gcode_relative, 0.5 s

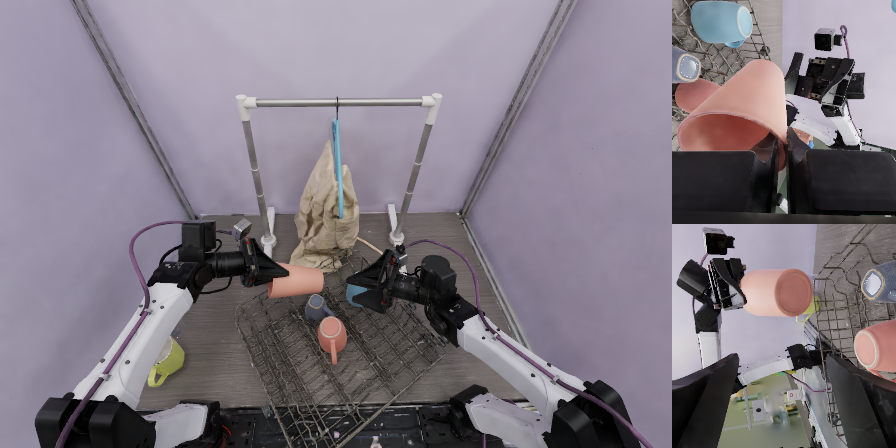R 248 -52 256, 42 89 -17, 0 -19 -98, 88. L 278 123 291, 34 -87 -36, 0 -38 93, 6. Camera -90 10 851, 68 -3 -73, -4 -100 0

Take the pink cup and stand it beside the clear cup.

T1 G91 G1 X-8.0 Y11.0 Z-12.2 A-12.8 B-1.7 C0.2 S88.8
T2 G91 G1 X19.9 Y55.8 Z-12.5 A12.3 B-0.6 C0.8 S0.0
